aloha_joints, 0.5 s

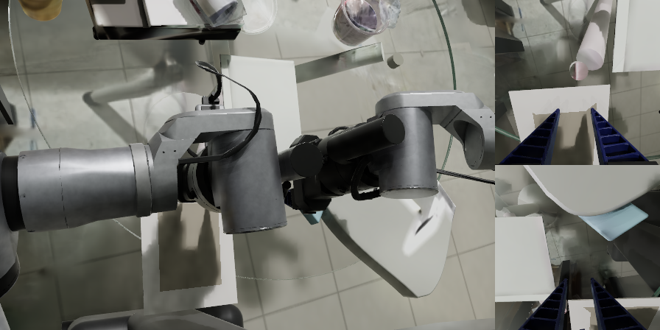R joints -70 -58 94 -117 -61 54 83, 254 -133 37, 0 8 -100, -100 -1 0, 34. L joints -48 27 -67 -110 40 88 5, 252 5 40, 13 -10 -99, -1 -99 10, 44. Camera 147 195 720, 19 -37 -91, -8 -93 36
[-0.845, 0.478, -1.173, -1.913, 0.692, 1.537, 0.090, 0.43, -1.215, -1.012, 1.639, -2.034, -1.061, 0.937, 1.457, 0.32]

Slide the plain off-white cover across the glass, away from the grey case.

[-0.944, 0.330, -1.144, -1.641, 0.729, 1.501, 0.164, 0.42, -1.231, -1.079, 1.641, -1.871, -1.241, 0.853, 1.189, 0.33]
